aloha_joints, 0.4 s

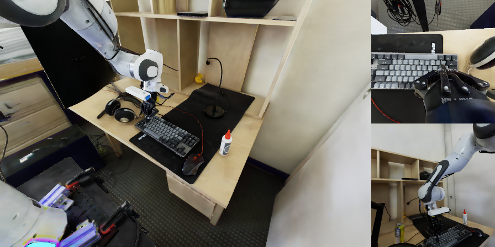R joints 3 35 7 -106 -1 121 12, 538 114 55, -34 1 -94, 5 100 -1, 0. Camera 161 -418 555, 62 45 -65, 58 -81 -1
[0.060, 0.605, 0.129, -1.845, -0.010, 2.114, 0.213, 0.00]

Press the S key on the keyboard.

[0.059, 0.626, 0.128, -1.849, -0.011, 2.141, 0.201, 0.00]
